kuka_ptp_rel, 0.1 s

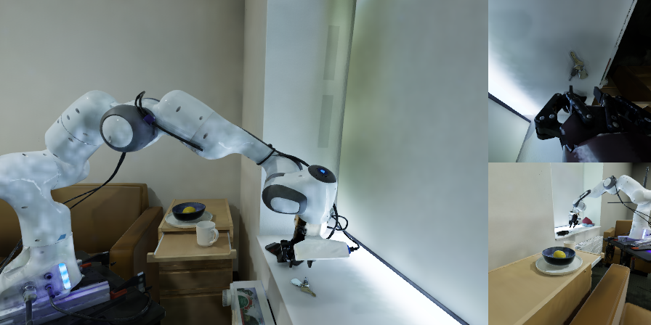R joints -68 51 17 -78 14 124 -106, 484 -540 102, 31 28 -91, -65 76 2, 55. Camera -207 -847 516, 79 60 -13, 61 -79 0

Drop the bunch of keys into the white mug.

PTP_REL {A1 -0.54, A2 -0.11, A3 -0.21, A4 1.10, A5 -0.26, A6 -1.46, A7 -0.13}
GRIP(55.7)
